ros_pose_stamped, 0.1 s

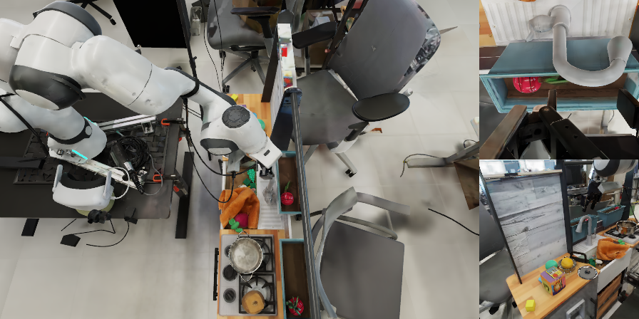R 732 -87 254, 37 -1 -93, 1 100 -1, 66. Camera 632 -429 1096, -2 40 -92, 100 5 0
pose: {position: {x: 0.7319, y: -0.0872, z: 0.2539}, orientation: {x: 0.004, y: 0.982, z: -0.005, w: 0.189}}
gripper: {position: 0.0657}

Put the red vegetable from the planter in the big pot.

pose: {position: {x: 0.7635, y: -0.1233, z: 0.2430}, orientation: {x: -0.013, y: 0.981, z: 0.003, w: 0.193}}
